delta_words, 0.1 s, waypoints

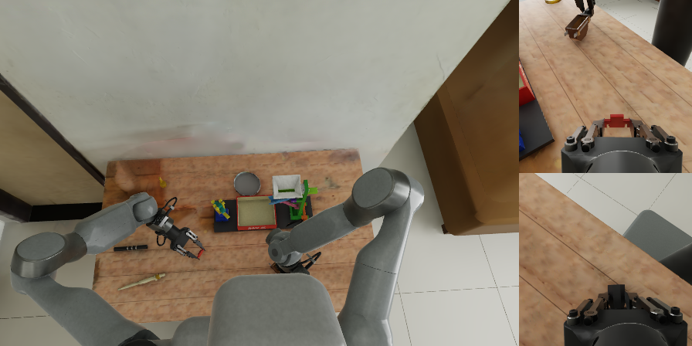R 127 1229 164, 17 97 -19, -75 0 -66, 25. L -214 1228 275, 61 70 -36, -50 -1 -87, 37. Camera 1272, 0 90 44, 100 0 0

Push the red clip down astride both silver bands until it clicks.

R right 0 tipaway 0 close 25 L right 16 up 4 tipaway 1 ccw 1 close 37
